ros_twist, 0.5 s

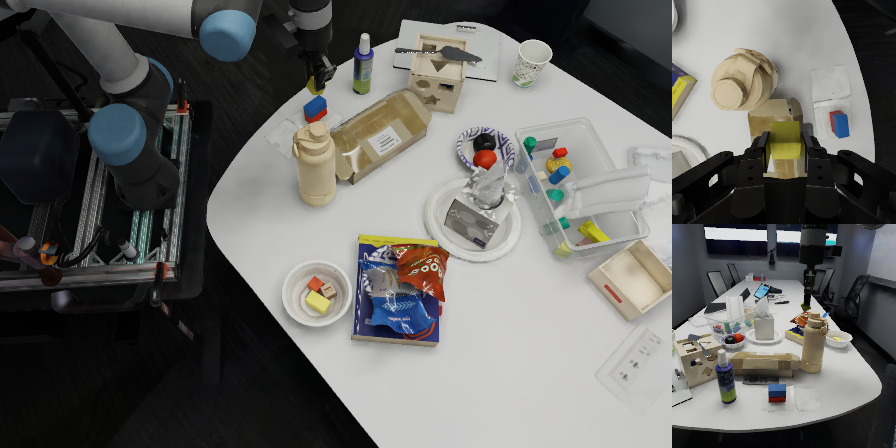R 424 62 326, 1 0 -100, -49 87 0, 27. Camera 421 -687 1116, 3 46 -89, 100 -6 0

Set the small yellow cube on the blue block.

twist: {linear: {x: -0.010, y: 0.159, z: -0.243}, angular: {x: 0.31, y: -0.69, z: 0.28}}
gripper: {position: 0.000}
